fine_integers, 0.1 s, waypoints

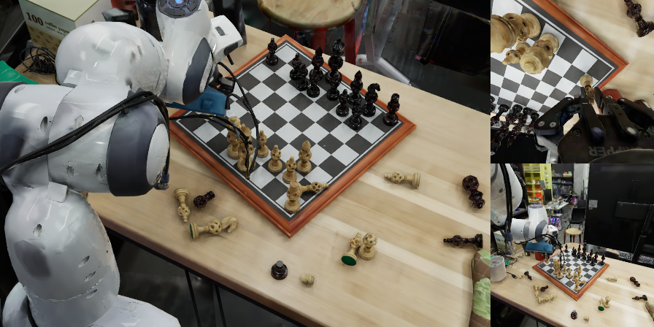R 545 147 89, 26 7 -96, -26 97 0, 21. Camera -239 -382 1156, 51 29 -81, 48 -88 -1
54476,14685,8897,-3766,28457,481,2146

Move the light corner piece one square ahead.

56502,15970,7418,-3692,28630,529,91
